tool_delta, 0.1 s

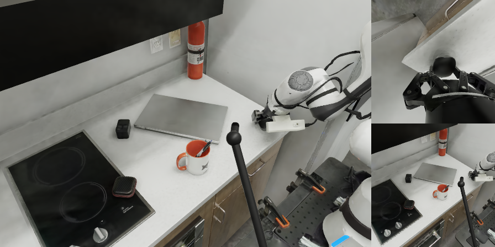R 333 729 816, -4 89 46, -100 0 -9, 63. Camera 741, 0 67 74, 100 0 0

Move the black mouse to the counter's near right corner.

R499502501500500500460
